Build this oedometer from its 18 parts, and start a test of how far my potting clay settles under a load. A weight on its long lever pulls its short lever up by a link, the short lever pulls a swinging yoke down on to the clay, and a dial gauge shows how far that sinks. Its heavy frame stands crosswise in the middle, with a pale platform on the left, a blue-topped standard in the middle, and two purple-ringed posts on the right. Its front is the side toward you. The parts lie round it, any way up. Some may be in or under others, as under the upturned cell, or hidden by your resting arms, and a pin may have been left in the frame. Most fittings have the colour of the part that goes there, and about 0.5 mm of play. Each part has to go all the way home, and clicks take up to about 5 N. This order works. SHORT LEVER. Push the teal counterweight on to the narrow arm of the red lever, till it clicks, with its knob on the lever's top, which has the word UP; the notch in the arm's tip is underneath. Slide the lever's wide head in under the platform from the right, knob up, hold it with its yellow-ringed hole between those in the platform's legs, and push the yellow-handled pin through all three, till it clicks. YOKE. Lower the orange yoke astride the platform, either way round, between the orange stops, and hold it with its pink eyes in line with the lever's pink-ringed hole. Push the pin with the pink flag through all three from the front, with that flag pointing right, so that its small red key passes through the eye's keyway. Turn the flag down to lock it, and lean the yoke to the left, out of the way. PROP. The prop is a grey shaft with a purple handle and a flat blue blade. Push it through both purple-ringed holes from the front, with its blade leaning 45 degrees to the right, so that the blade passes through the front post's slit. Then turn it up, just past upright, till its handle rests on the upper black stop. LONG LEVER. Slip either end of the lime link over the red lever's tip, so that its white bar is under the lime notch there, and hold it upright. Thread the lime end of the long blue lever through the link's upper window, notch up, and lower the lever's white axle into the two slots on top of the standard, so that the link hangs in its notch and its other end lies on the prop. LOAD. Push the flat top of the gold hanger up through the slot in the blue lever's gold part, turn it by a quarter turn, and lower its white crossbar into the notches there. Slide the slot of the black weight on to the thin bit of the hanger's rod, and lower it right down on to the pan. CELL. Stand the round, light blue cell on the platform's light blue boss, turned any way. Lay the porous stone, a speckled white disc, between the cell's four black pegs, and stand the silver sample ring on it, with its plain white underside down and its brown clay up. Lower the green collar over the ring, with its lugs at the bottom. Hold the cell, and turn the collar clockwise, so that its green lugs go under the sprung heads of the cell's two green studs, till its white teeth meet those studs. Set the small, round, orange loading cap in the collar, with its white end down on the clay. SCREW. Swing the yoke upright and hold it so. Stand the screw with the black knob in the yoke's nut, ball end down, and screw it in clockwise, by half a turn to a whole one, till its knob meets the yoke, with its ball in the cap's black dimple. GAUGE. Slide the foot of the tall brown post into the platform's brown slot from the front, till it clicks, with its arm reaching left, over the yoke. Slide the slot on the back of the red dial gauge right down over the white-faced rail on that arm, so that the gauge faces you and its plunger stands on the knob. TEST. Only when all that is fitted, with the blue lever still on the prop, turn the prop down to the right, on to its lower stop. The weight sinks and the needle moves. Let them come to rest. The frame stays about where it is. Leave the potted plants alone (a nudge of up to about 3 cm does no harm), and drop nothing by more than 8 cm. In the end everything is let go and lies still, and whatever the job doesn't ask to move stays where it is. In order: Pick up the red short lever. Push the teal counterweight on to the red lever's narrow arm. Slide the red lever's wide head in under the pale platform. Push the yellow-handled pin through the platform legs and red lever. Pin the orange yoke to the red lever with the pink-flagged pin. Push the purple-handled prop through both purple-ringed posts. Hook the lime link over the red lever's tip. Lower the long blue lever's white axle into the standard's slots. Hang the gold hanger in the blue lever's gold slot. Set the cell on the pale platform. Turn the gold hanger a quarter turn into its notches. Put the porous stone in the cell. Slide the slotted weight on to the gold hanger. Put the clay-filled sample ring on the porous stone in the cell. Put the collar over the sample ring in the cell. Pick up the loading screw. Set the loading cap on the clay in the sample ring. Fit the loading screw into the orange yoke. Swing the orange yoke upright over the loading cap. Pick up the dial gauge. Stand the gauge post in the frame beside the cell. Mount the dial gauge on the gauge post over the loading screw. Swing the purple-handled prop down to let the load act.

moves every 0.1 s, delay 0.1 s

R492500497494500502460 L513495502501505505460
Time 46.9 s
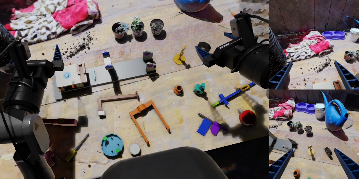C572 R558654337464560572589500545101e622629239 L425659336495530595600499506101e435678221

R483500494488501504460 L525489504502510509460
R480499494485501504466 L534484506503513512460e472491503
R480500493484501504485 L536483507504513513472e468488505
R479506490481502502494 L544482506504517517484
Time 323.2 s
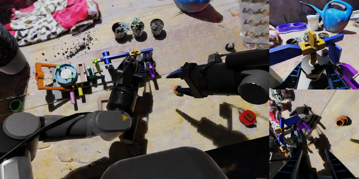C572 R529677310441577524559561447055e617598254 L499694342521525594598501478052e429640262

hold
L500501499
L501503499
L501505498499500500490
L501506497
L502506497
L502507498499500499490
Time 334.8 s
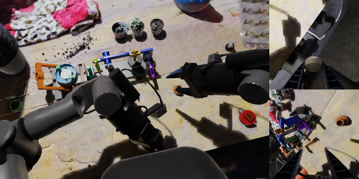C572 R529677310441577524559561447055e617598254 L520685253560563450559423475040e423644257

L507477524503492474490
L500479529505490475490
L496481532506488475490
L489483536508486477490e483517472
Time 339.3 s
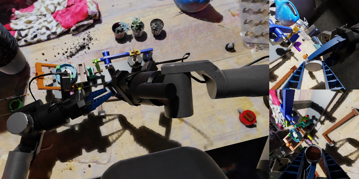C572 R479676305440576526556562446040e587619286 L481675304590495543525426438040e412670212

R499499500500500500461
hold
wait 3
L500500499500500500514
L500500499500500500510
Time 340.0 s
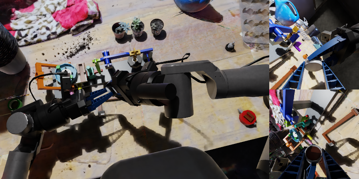C572 R479676305440576526557562446040e587619286 L481675304590495543525425438040e412670212

L500500499500500500508
R502501500 L499499501
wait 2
L490501497
L483501494
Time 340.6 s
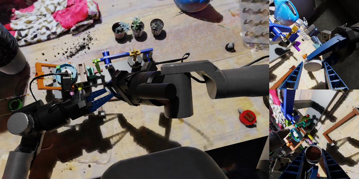C572 R478676305440576526556563446040e587619286 L481674303590495542525425438049e411670211

L481502494
L489501497
L491501497
L491501496
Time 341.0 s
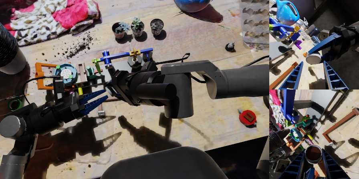C572 R479676305440576526556563446040e587619286 L476675301590495542525425438049e410669209

L490502497e503502496
L492501498e504503497
L493500498
L493501497
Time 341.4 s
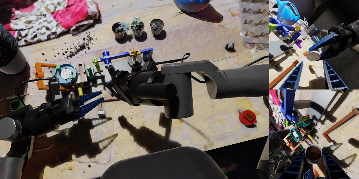C572 R479676305440576526556563446040e587619286 L472675300590495542525426438049e410669208

L492502497
L494501499
L497500500
hold
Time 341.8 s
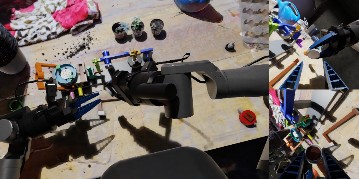C572 R479676305440576526556563446040e587619286 L470675299590495543525425438049e409669207

hold
hold
L496500498495497503518
L494500497489494506518
L493501495487493508510
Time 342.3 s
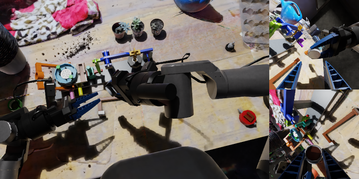C572 R479676305440576526556563446040e587619286 L469675299589500546529422444061e407667204

L494501494487493509500
L492501492484491511500
L490500491481489512500
L490500491481490512500
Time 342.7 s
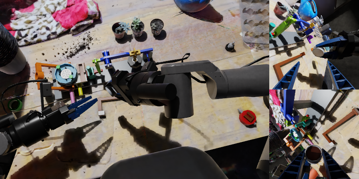C572 R479676305440576526556563446040e587619286 L465675297581523555545416469066e397656197

L492500491483492511500
L492500493485492511500
L493499493485492510500
L493499493485493510500
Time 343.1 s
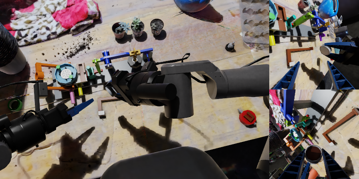C572 R479676305440576526556563446040e587619286 L461675294567548556559419499066e384634198

L492498494485493511500
L490498494483492512500
L489497494482491512500
L489495495481490513500
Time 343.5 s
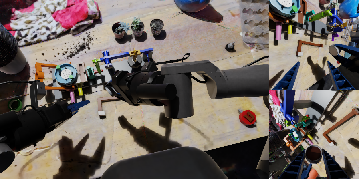C572 R479676305440576526556563446040e587619286 L457676291552571548567432529066e381618206

L489495495481489513500
R493501504505496498490 L490494497481489512500
R487501507511492496490 L490495496480489512500
R482501509514489495490 L491494496480489512500
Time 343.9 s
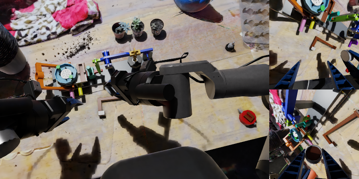C572 R477676306441576527560564451040e585619286 L451676287530591529569459559066e384617220

R481501509515489494490 L490495496480489511500
R477502512518487492490 L488496497481486511500
R472502513521484491490 L486498498481484511500
R471502514522483491490 L483500499484482510500e515483524
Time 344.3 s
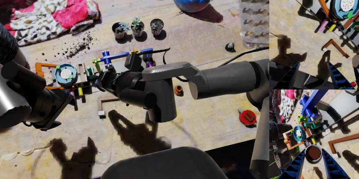C572 R469677310442574535572566480040e576620290 L445675284511599504559491580066e390616236

R471503514523483491490 L480501501486480509500e512479517
R472503514523484491490 L474502503489477510500
R471503513522484491490 L473504505491475509500
R471502514522483491490 L473506506493475508500
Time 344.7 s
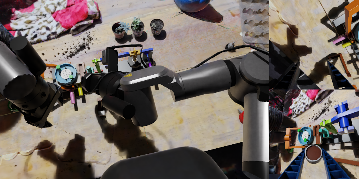C572 R458679316442568545580556519040e563620292 L436675284500599485530514594066e394611243

R471502514522483491490 L472507507495474508500e503486502
R472503514522484491490 L472507507496474508500e503483502
R471503514523483491490 L468506507496473509500
R473503513522484491490 L470506507496474509500
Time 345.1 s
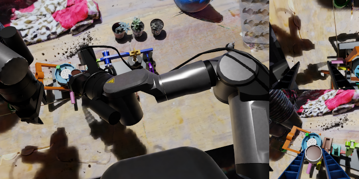C572 R447680321438559551577534554040e553620292 L424678287497597477491523597066e396607244

R474503513521485491490 L471507507496474509500
R476504512519486492490 L471507507496474508500e507493508
R478504511517487493490 L470508507496473508500e509492509
R487513506510493496490 L466510510499473508500
